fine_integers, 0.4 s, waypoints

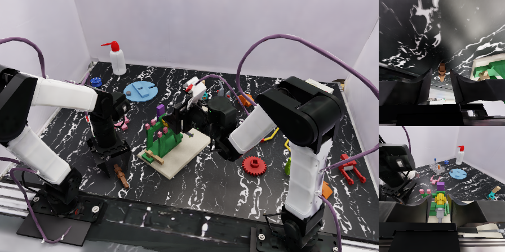R 285 73 147, 50 87 0, 87 -50 0, 44. L 144 220 21, 0 1 -100, 66 -75 -1, 50. Camera -351 -97 716, 71 13 -69, 18 -98 0
28489,7313,14706,-15800,-9159,-15836,4415,14440,22042,2060,-29315,-11128,24,4957

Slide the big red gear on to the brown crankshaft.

28486,7312,14694,-15824,-9163,-15819,4514,14776,22024,1824,-29382,-11123,113,4954
